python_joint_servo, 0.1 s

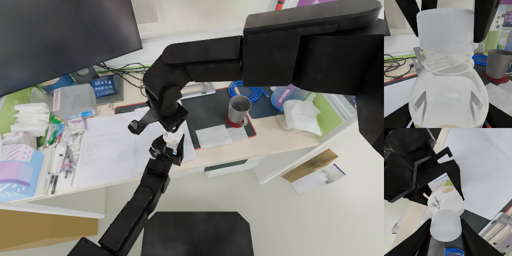R joints -74 -1 102 -72 -57 51 65, 485 91 190, 0 0 -100, 76 65 0, 38. L joints -9 -9 -25 84 7 6 18, 497 85 107, 95 -31 0, -31 -95 0, 55. Torso joints 20. Base. Camera 220 24 629, 50 0 -86, 0 -100 0
right.servo_j([-1.286, -0.020, 1.774, -1.257, -1.000, 0.898, 1.130])
right.gripper.move(0.038)
left.servo_j([-0.152, -0.164, -0.437, 1.472, 0.118, 0.111, 0.310])
left.gripper.move(0.055)
torso.move(0.020)
base.move(0.000, 0.000, 0.000)

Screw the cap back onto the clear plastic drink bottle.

right.servo_j([-1.274, -0.017, 1.771, -1.258, -1.026, 0.850, 1.165])
right.gripper.move(0.000)
left.gripper.move(0.015)
base.move(0.000, 0.000, -0.001)
